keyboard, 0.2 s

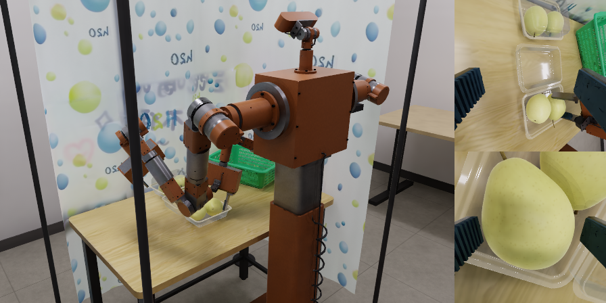R -52 745 1431, -21 96 -15, -91 -14 40, 87. L -284 608 1390, 20 75 63, 70 -56 44, 80. Camera 802, 0 34 94, 100 0 0

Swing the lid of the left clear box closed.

R> d4 r47 w3 L> x1
